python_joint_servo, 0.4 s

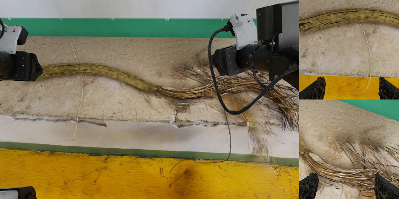R joints 18 85 68 -25 -6 -4, 402 -169 221, 68 33 -66, 43 -90 -1, 63. L joints 7 73 71 -53 2 6, 327 356 232, 56 3 -83, 2 -100 -3, 60. Camera -24 -15 646, 54 8 -83, 7 -100 -5
right.servo_j([0.316, 1.480, 1.187, -0.430, -0.103, -0.077])
right.gripper.move(0.063)
left.servo_j([0.128, 1.280, 1.237, -0.927, 0.042, 0.097])
left.gripper.move(0.060)

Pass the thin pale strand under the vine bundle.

right.servo_j([-0.008, 1.282, 1.207, -0.899, -0.065, -0.080])
left.servo_j([0.139, 1.263, 1.243, -0.970, 0.073, 0.112])
